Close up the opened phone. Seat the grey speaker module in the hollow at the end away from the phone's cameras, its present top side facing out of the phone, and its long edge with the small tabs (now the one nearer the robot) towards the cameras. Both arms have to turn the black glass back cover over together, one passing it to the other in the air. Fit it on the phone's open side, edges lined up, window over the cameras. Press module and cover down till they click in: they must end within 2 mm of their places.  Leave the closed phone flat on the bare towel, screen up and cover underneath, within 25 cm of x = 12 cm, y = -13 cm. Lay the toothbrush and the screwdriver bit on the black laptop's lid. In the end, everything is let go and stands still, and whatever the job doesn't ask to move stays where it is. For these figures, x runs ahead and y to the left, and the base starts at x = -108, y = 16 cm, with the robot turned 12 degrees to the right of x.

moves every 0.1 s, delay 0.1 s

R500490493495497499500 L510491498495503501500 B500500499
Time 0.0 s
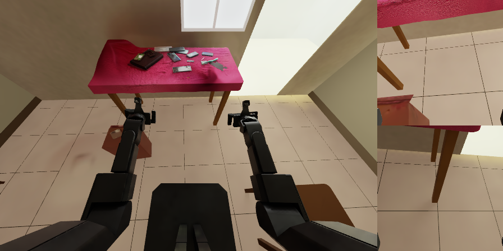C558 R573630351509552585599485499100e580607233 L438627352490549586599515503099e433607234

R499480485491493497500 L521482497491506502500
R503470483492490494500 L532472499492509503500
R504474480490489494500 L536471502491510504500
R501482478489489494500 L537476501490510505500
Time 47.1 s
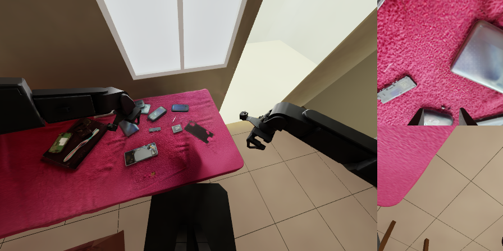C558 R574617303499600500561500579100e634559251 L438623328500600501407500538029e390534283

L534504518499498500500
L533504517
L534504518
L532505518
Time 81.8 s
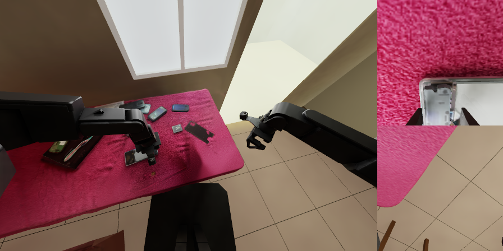C558 R574617303499600500561500579100e634559251 L458637297500600498407499463031e400547289

L498495503
L498496502
L498496502
L498497503
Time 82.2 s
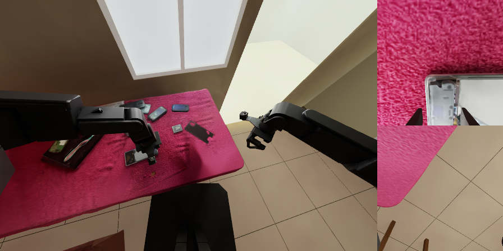C558 R574617303499600500561500579100e634559251 L458637297500600499407499463031e400546289

L499498503
hold
hold
hold
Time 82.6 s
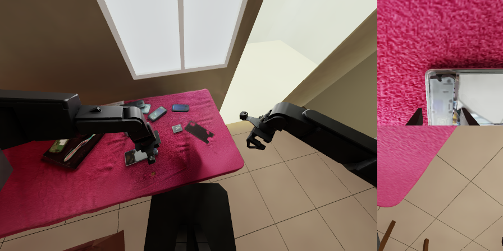C558 R574617303499600500561500579100e634559251 L458636298500600499407500463031e399546289

L499501500500500500477
L500501500500500500477
L500501500500500500488
hold
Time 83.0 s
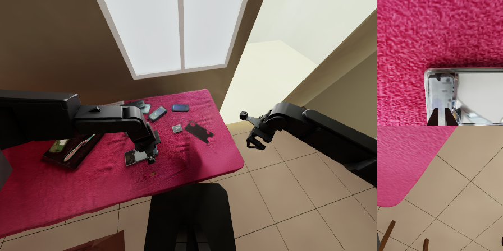C558 R574617303499600500561500579100e634559251 L457636298500600499407500463005e399546289

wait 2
L499506502
L498510504
L497511503
L496512502
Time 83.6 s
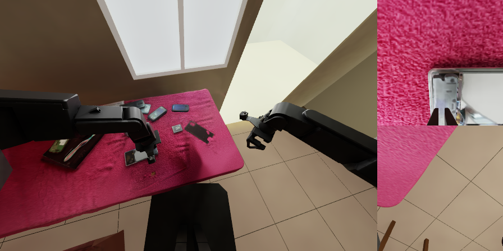C558 R574617303499600500561500579100e634559251 L458637298501600500407501463005e399546289

L496513503
L497513501
L498514499
L500514499
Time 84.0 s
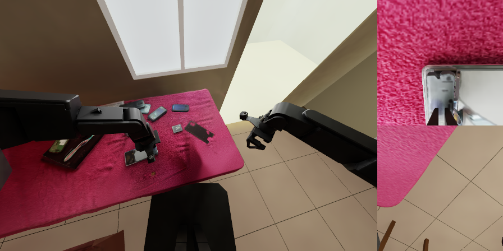C558 R574617303499600500561500579100e634559251 L456639300501600501407501463005e400546289

L501513498
L501511496
L500510496
L500509496
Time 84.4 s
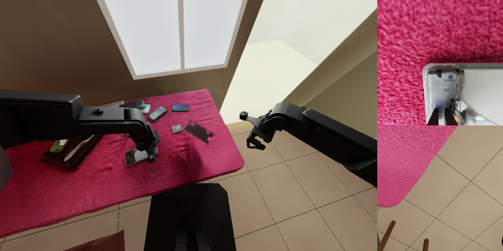C558 R574617303499600500561500579100e634559251 L457639301501600501407501463005e400546289

L500509496
L500509496
L501507496
L500505497
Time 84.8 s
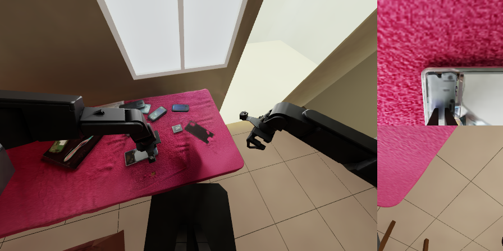C558 R574617303499600500561500579100e634559251 L457641300500600501407501463005e401547290

L500505497
L500505497
L500505497
L500505498
L500505497
L500505497
L501504497
L501505497
L501505497
L501492497
L501480497
L502481500
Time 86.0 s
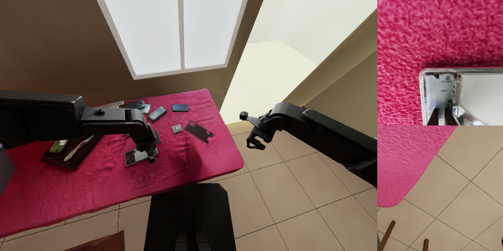C558 R574617303499600500561500579100e634559251 L456640298498600497407497462005e401547290

L504487505502501498500
L498493505
L498494503
L498494503
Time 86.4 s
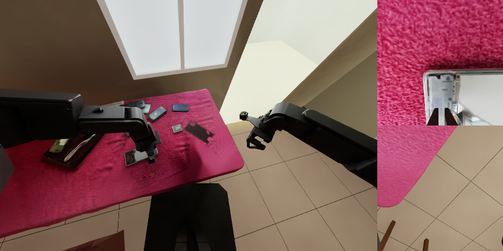C558 R574617303499600500561500579100e634559251 L457638298499600498407499463005e400546290

L498494503
L499496503
L500498502
hold
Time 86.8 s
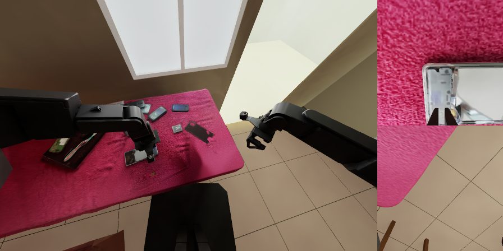C558 R574617303499600500561500579100e634559251 L457636299500600499407500463005e399545289

hold
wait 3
L500487502502502495500
L500473504504504489500
Re503488507 L496470507507505486516
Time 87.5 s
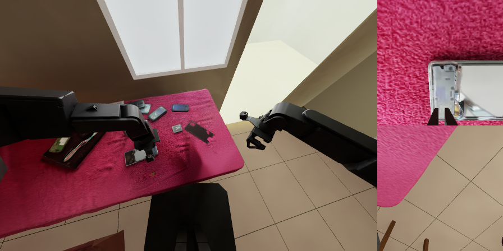C558 R574617303499600500561500579100e634558251 L458630301509600502407509465005e396541287

Re504484510 L496478502507507485516
R492498505 L495485498505507485522
R474498510 L495487499505507485514
R459501514500498502500 L494488503506506485518
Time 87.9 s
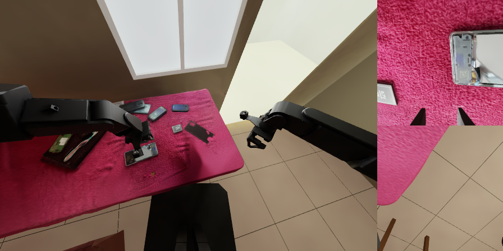C558 R572617304501600499563500578100e632557256 L457621304534593511409535478032e385532277

R458503515500498502500e479503538 L495490501505506485512
R464505515e481496539 L493492503505505485517
R470505516 L492494504505505485512
R468509515 L488498507505504486516
